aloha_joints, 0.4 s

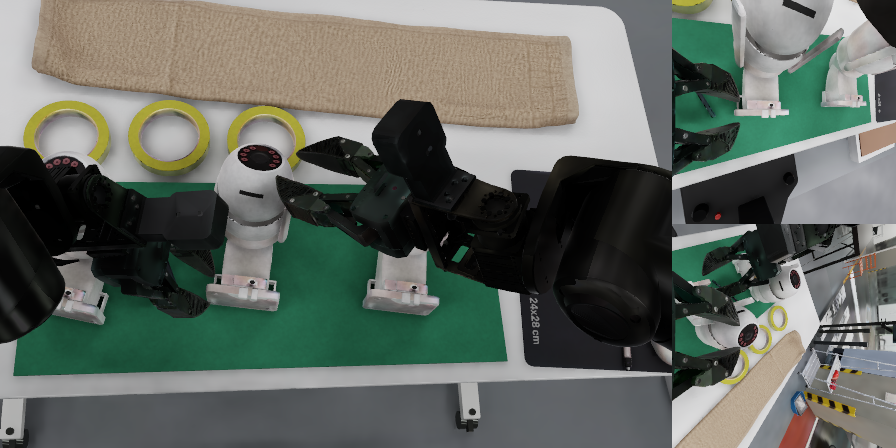R joints -51 -66 63 -129 -73 34 -9, 454 -66 207, 52 63 -58, 77 -63 1, 33. L joints -45 41 -65 -114 2 49 -61, 367 32 59, -8 -47 -88, -99 14 2, 33. Camera 152 -3 851, 35 -15 -93, -5 -99 14
[-0.779, 0.710, -1.134, -1.982, 0.041, 0.851, -1.057, 0.34, -0.888, -1.143, 1.096, -2.244, -1.266, 0.596, -0.162, 0.34]

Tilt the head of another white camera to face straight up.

[-0.774, 0.707, -1.134, -1.982, 0.041, 0.859, -1.051, 0.00, -0.888, -1.143, 1.096, -2.244, -1.266, 0.596, -0.162, 0.34]
